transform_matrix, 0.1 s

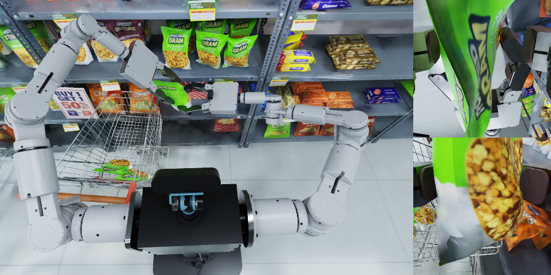R 606 52 44, 20 96 -21, 98 -18 12, 69. L 612 84 87, 7 -54 -84, 92 -29 27, 102. Camera -146 -30 928, 51 -3 -86, -4 -100 1
right matrix: -0.081 0.976 0.203 0.606 0.230 -0.180 0.956 0.052 0.970 0.125 -0.210 0.044; gripper: 0.069
left matrix: 0.391 0.918 0.073 0.612 0.790 -0.293 -0.538 0.084 -0.473 0.268 -0.839 0.087; gripper: 0.102

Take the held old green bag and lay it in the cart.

right matrix: -0.087 0.976 0.197 0.603 0.227 -0.174 0.958 0.053 0.970 0.128 -0.207 0.045; gripper: 0.050
left matrix: 0.390 0.918 0.071 0.611 0.791 -0.294 -0.536 0.081 -0.471 0.265 -0.841 0.080; gripper: 0.093
